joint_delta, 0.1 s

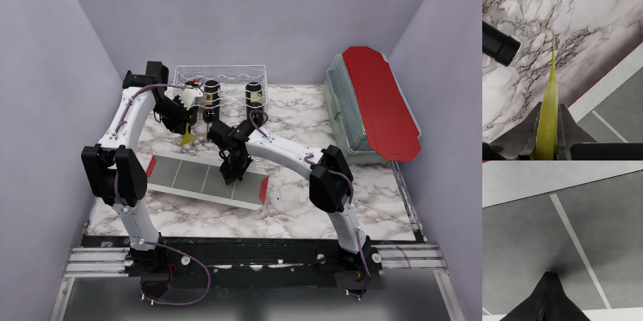R joints 52 125 110 -67 0 84, 245 77 82, 6 10 -99, -52 -85 -12, 0. L joints -4 110 106 -69 25 48, 400 233 168, 22 -43 -88, -83 -55 6, 7. Camera -110 43 852, 49 -1 -87, -1 -100 0

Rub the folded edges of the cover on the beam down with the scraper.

R501510493502505496500 L497494437558497502493
